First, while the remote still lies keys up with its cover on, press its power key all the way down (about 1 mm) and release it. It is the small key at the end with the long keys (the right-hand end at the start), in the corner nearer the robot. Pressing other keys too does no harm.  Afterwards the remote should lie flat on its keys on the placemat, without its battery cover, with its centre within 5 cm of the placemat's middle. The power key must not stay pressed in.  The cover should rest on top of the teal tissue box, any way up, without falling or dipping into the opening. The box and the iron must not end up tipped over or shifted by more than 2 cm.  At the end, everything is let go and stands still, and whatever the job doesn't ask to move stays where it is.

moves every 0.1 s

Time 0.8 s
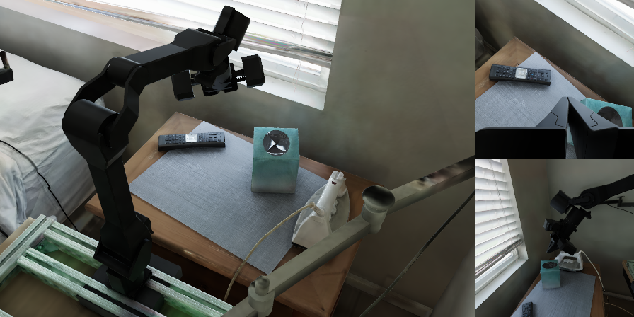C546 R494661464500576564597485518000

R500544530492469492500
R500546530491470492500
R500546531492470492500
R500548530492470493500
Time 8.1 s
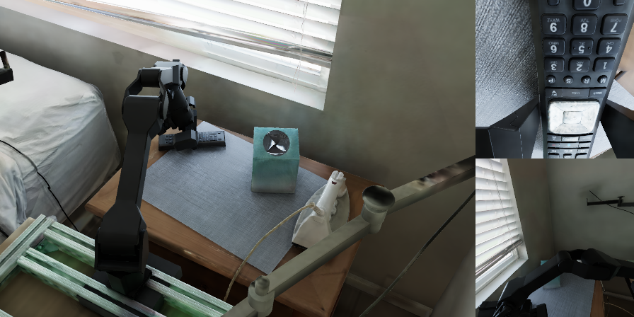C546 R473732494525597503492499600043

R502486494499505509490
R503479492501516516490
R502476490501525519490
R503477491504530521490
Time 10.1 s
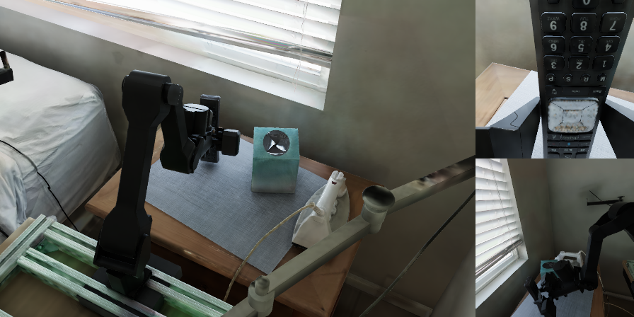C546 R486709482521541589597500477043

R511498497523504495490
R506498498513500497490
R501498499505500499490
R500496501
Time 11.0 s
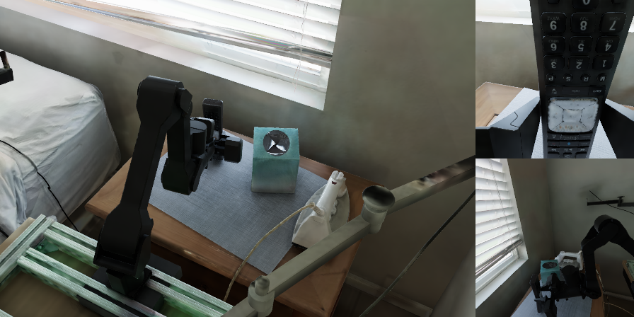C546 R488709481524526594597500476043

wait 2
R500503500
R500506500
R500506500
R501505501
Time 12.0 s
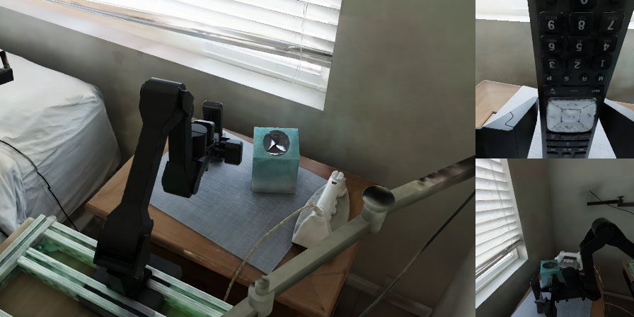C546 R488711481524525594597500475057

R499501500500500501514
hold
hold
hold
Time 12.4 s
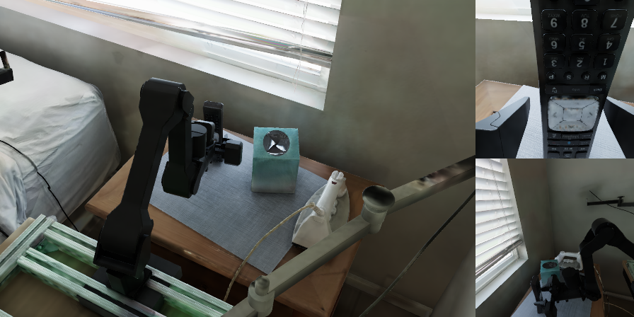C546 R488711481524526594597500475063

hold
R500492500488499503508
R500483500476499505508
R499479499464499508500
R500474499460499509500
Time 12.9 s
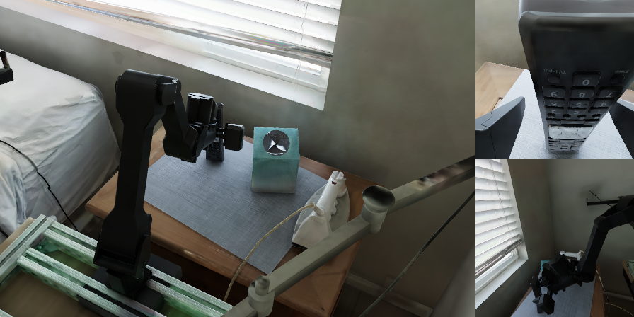C546 R488705482519559578597500476071

R500472498459499509500
R499474497459499509500
R499477497458499510500
R500478497458499510500
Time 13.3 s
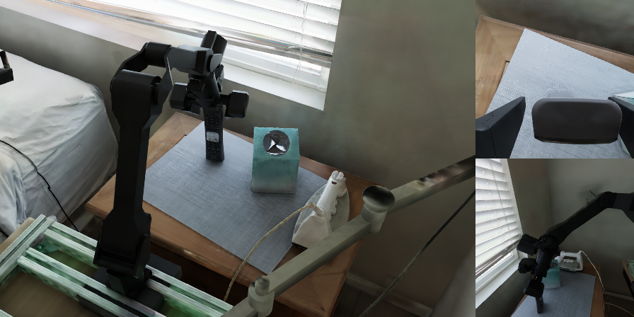C546 R488695481507594533598500478071

R499483498467499508500
R500488498475500505500
R500495498487500503500
R500499499496500501500
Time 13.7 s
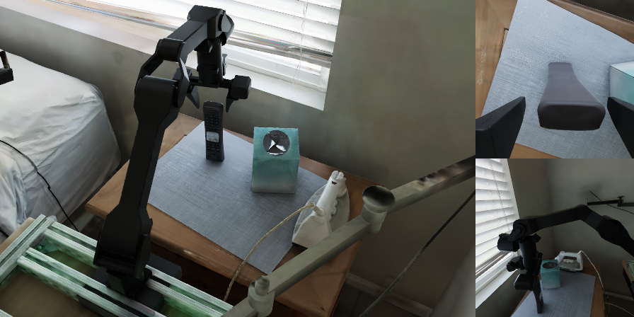C546 R488691481501600504598500479071

hold
hold
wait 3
R500500498500503500494
R501500496500506500494
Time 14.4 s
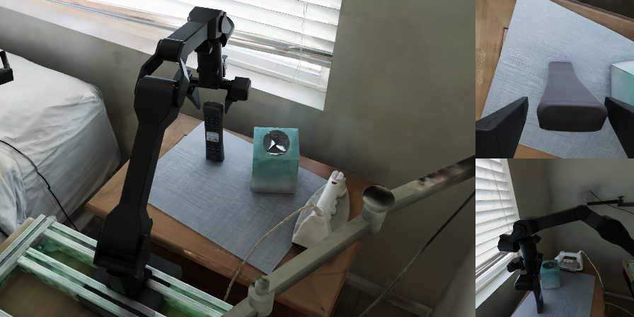C546 R488691480501600504597500477065

R501500497500505500488
R501500499500502499488
R500500500500500499488
R500500500500500500488
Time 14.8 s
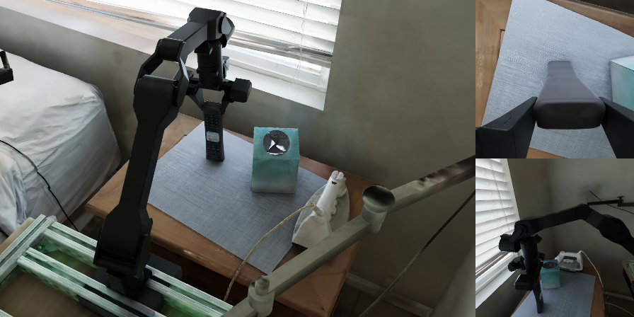C546 R488691480501600504596500473050

R500501499499500500488
R500500500500500500488
R501500500500500500488
R501500500500500500494
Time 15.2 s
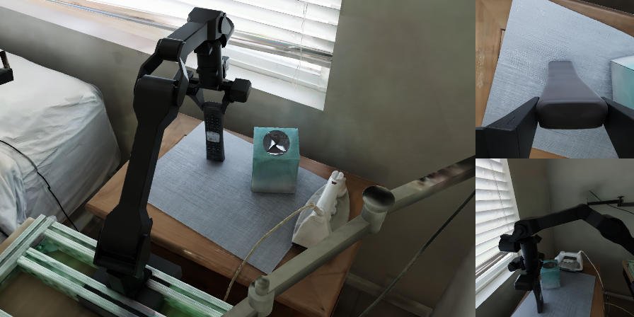C546 R488691480501600504596500474046

R500501500500500500494
R500498490506500498494
R499497481513500497504
R504500471521499495500
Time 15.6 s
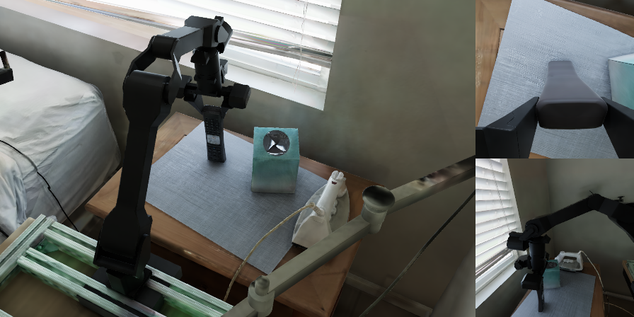C546 R488691474504599515596500474047

R503501478517498496500
R506503472521498494500
R507509464527498493500
R511517457532498492500
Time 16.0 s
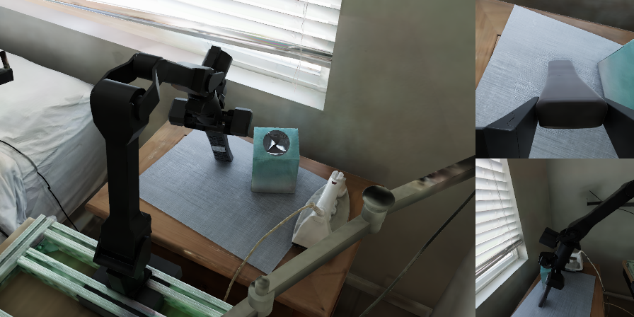C546 R491694461511588547597500476047

R512524459524498494500
R512530461516498496500
R508535462507498498500
R504540462
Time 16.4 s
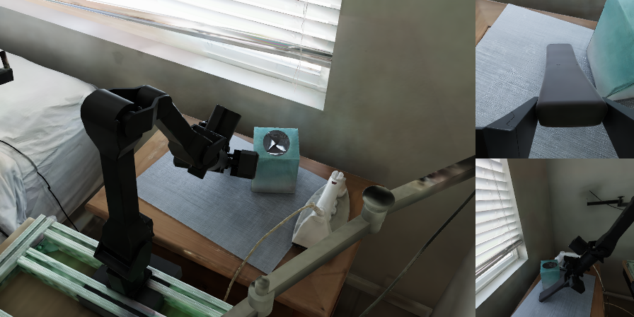C546 R494706445513576564598501478047

R498544467
R495547471
R496543478
R497539485
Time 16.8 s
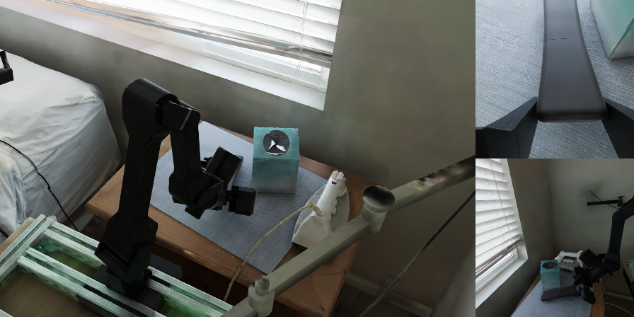C546 R493723435513576564598501478047

R498530492
R500522496
R500515498
R500510499
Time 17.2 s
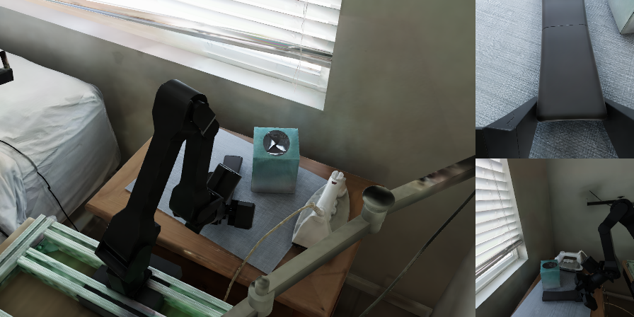C546 R492731433513576564598501479047

R500504499500500500514
R500501500500500500513
R500501500500500500508
hold
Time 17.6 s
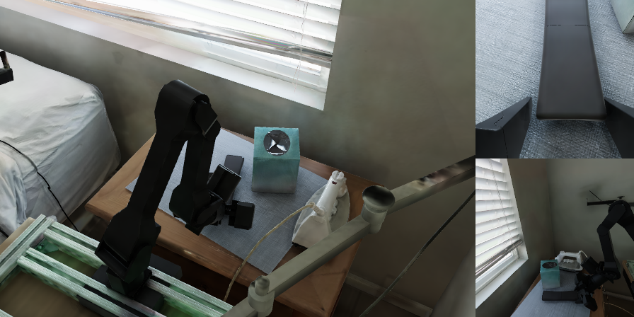C546 R492731433513575565598501479059

hold
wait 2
R500491499494500501500
R500481499489500503500
R499479499488500503500
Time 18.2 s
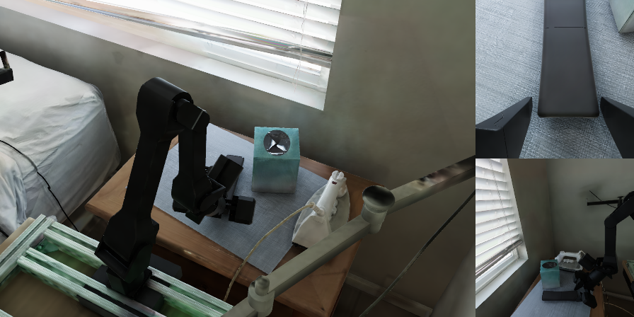C546 R492727433511582557598501479059

R500481501490500502500
R500490500495500501500
R500496500
hold
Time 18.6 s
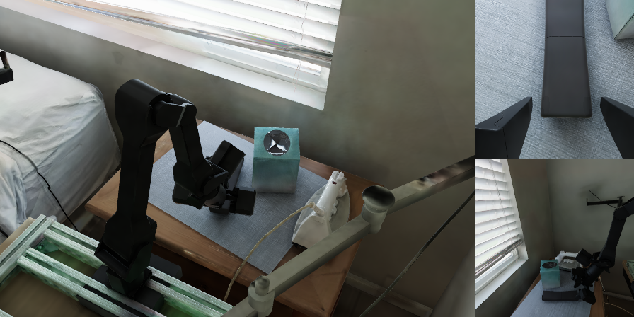C546 R492723433510585552598501479059

hold
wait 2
R500501500498489493482
R500500501497478486482
R501500500496466477495
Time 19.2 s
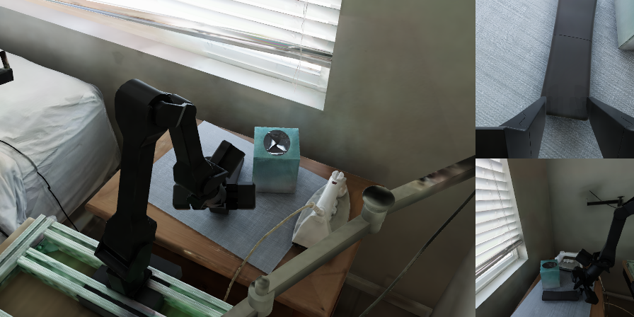C546 R492723433510585552599492493035

R501500500495459473506
R501500499494456471500
R501500500494456471500
R500501500494456471500
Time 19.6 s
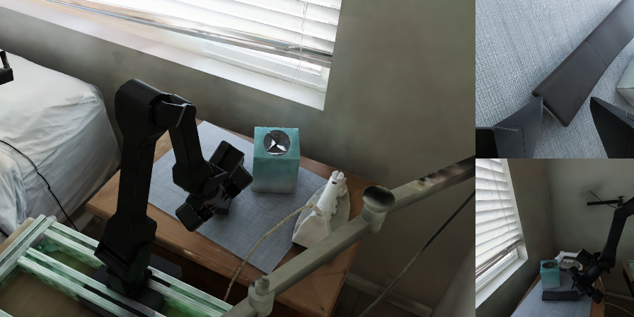C546 R492723433511585552570456556041

R501501500494456471500
R501501499495463476500
R501500500496470480500
R500508499498485490500
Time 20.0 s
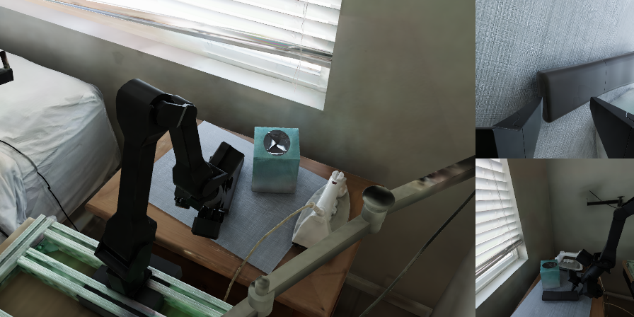C546 R492724433511584553521446582041

R500515499499495497500
R501515500
R500512500
R500509500
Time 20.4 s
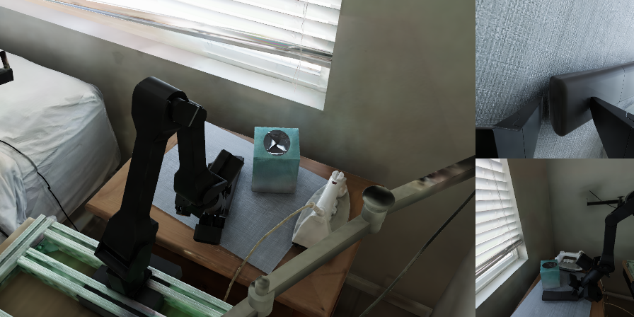C546 R492729433511584553519446582041

R500507501
R500500500
R500500500
R504494506
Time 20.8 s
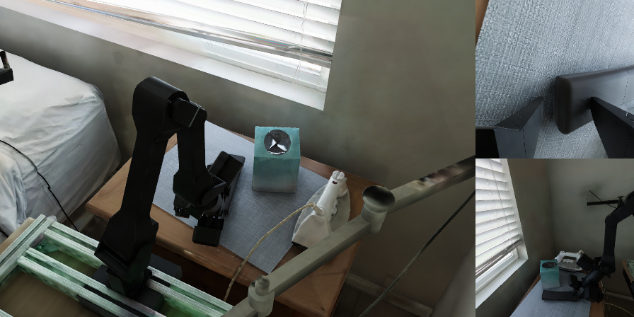C546 R491729432510584553519446582040

R503496503
R500493500
R500494501
R501497500
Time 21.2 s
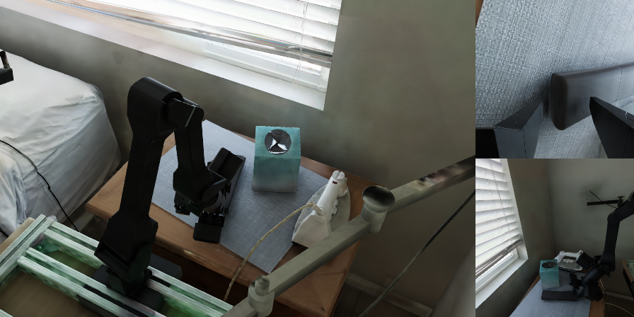C546 R492727433510584553518446582040

hold
hold
R503501504
R505504507500501499500
R504503506
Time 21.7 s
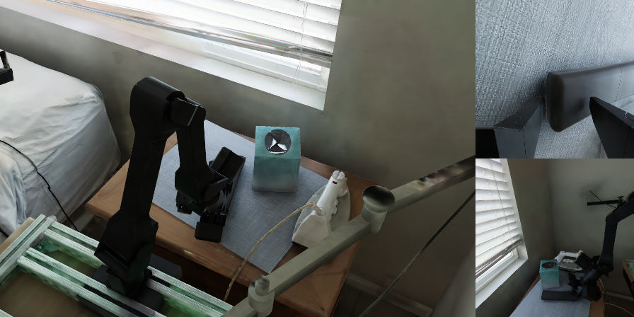C546 R493728434511584553519446582040

R501501502
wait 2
R500501500
R500503499501500501500
R500504499
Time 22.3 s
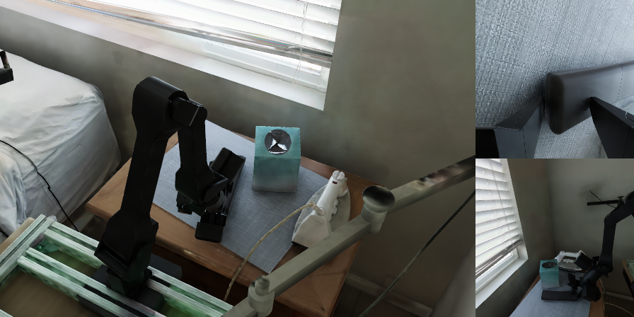C546 R493729434511584553519446582040

R500505499
R499504500
R499504499
R500504500
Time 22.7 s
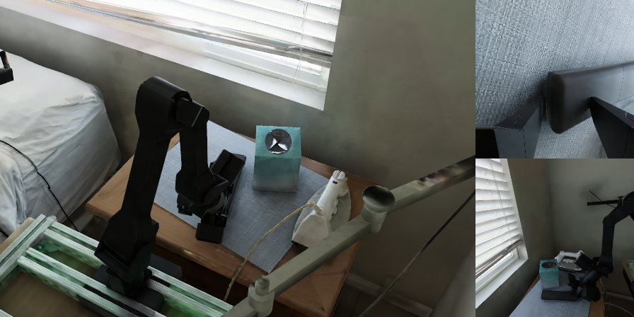C546 R493729435511583554519444581040

R500504500
R500504499499500500489
R500500500500500500489
R500500500
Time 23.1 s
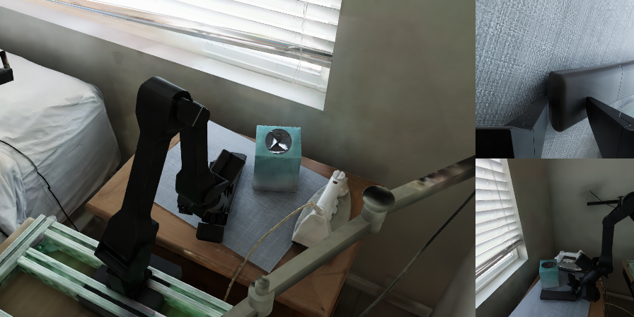C546 R493729435511583555518444581030

R500503503
R501503504
R502505505
R502506507
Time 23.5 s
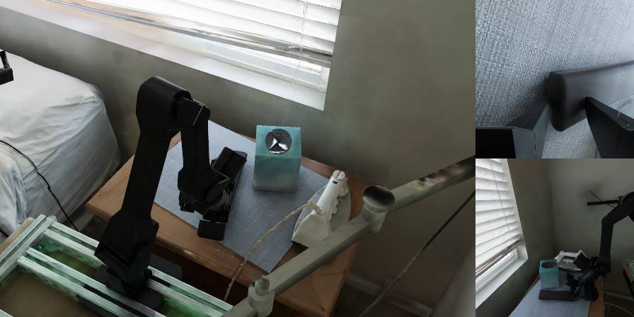C546 R494729437511583555518444581030

R500508503
R501502504
R504506512
R503506508
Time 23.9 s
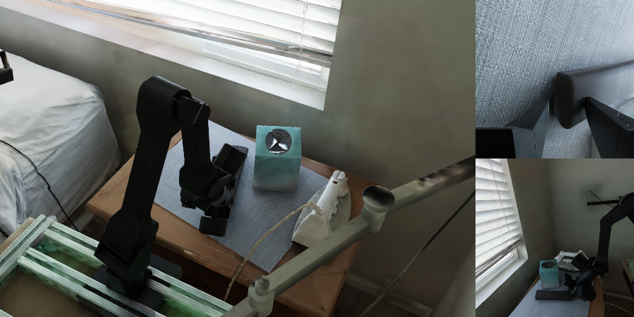C546 R495729440511582556518443580030

R500505499
R498504496
R498504497
R499505496
R499501496499500500505
R499497497499500500505
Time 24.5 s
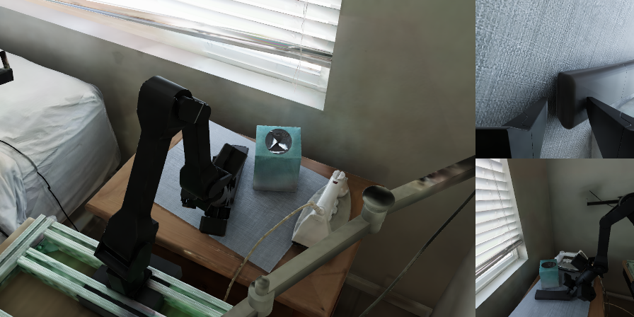C546 R495729440511582556518443580033

R499497500497500500508
R501495507497499500505
R501497506
R501498502
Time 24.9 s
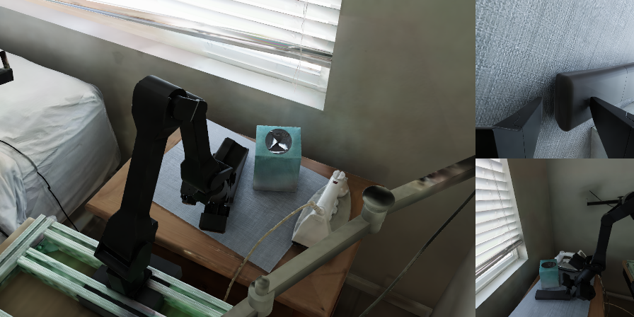C546 R495728440510585552518447583041

hold
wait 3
R501500504
R503500507
R503501507
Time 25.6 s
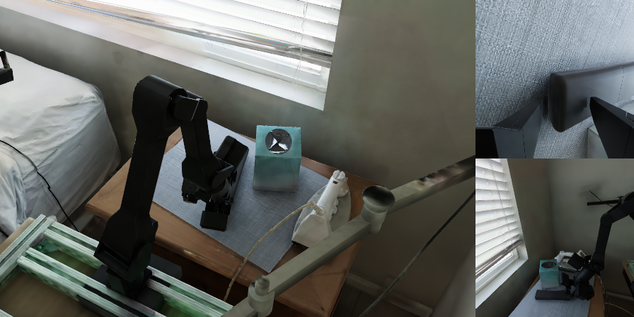C546 R495728442510585552518447583041

R502502504
R501503501
R500503500
R500502500
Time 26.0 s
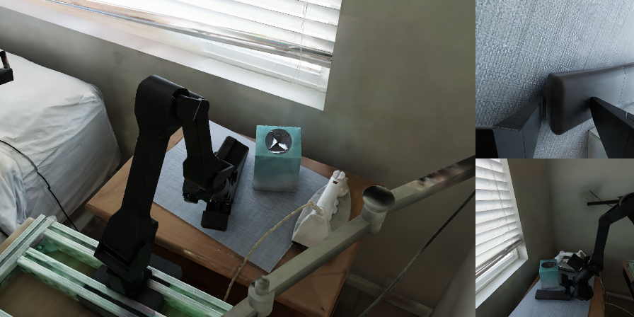C546 R495729442510585552518447583041

R500503499
R500503499500500500495
R500504500500500500495
R500503499500501500461
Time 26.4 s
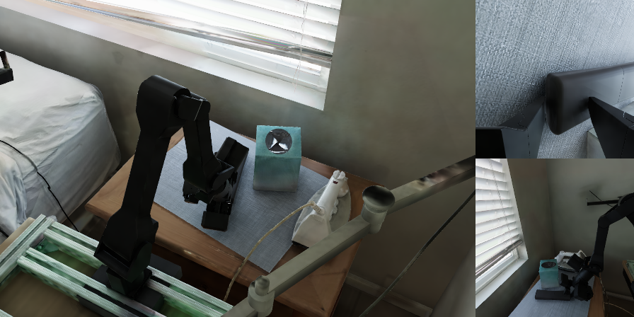C546 R496729443511584553518446582033

R499502499500501500464
R500503498499500500470
R499504497498500501476
R499503498499500501477
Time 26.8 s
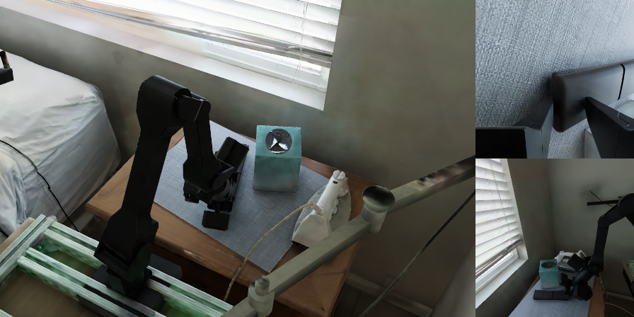C546 R496729444511583554518445581023

R499503497499500501478
R498503497
R499503498
R499503497
R499503497
R499503498
R499503498
R498503497
R498503498
R498503497
R499503497
R498504497
R498503497
R499503497
R498503497499500500514
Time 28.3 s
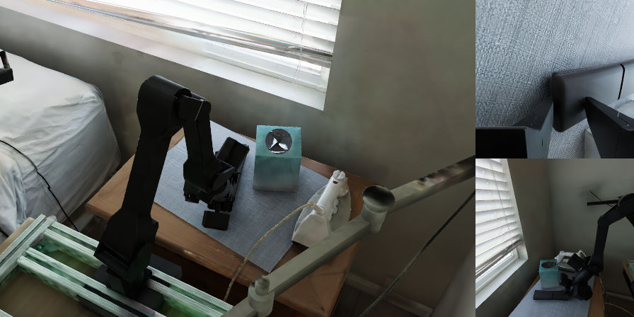C546 R496729444511583554518445581023

R498503497499501500514
R498503497499501500514
R499502498
R499502499
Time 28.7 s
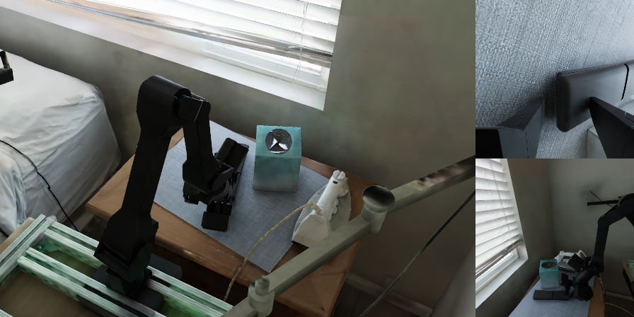C546 R496729443512584553518445582038

R499502499
R498498497
R498493495
R497485490499500501507
R498479487500500500507
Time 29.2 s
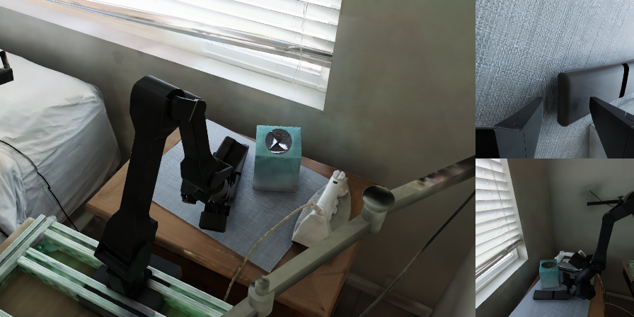C546 R495726439511585552519447583043

R499483492499512505521
R500490499499523511516
R501494504498538518507
R502495505497545521500
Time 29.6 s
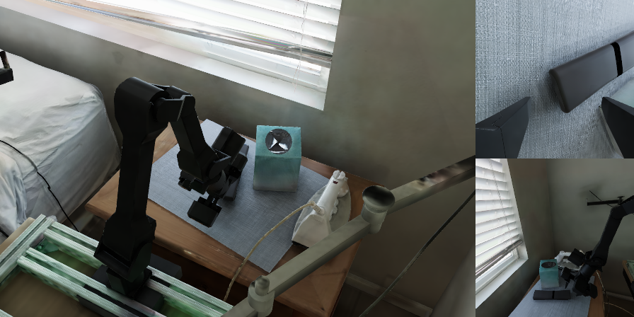C546 R495722439514589544556457571061

R502498506496549522500
R503501507497549522500
R501504507497549523500
R502505507497549523500
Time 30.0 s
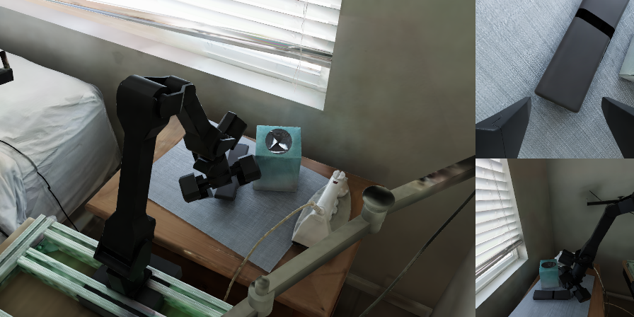C546 R496723441512594531595480525061

R501505504497541519500
R500504503498534515500
R500507501499517508500
R500509501500505503500
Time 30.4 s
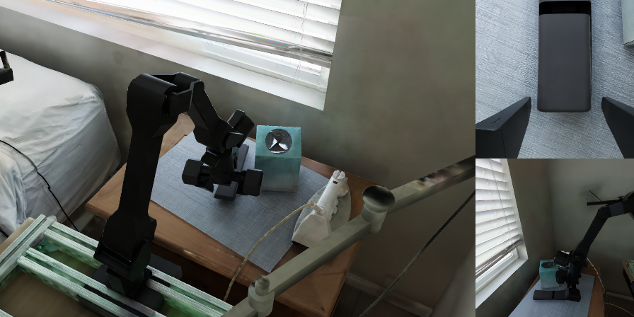C546 R496726441504597522598501478061

R501506501
R501502501
R500499502
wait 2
R500503502500501499495
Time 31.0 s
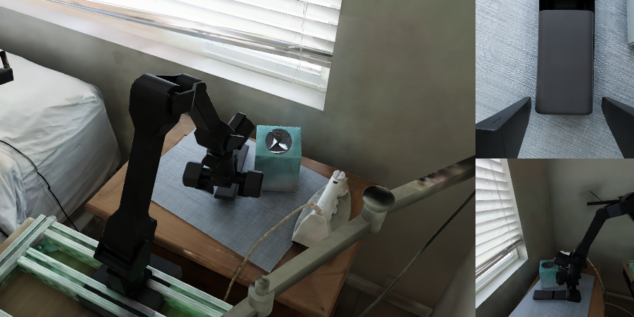C546 R496727441504597522598501479059

R499506504500502499495
R499504503500502500492
R500501502501501500492
R501499502501500500492
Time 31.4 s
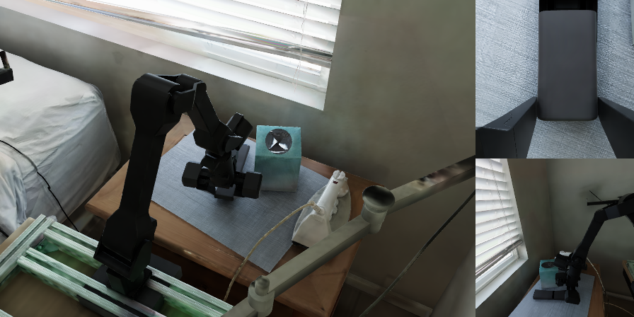C546 R495729442505597522597500477049

R500500501500500500492
R500499501500500500495
R500499501501500500492
R501500500500500499495
